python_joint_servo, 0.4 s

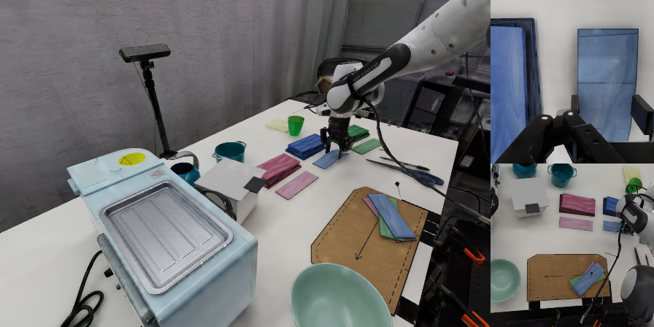R joints -18 45 -7 -91 4 133 -106, 624 -287 21, -5 -3 -100, -98 17 5, 55. Camera 347 580 523, 55 -63 -55, -76 -65 0
arm.servo_j([-0.309, 0.780, -0.128, -1.581, 0.076, 2.322, -1.853])
arm.gripper.move(0.055)

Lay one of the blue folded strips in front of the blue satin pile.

arm.servo_j([-0.335, 0.798, -0.100, -1.577, 0.114, 2.369, -1.892])
arm.gripper.move(0.016)
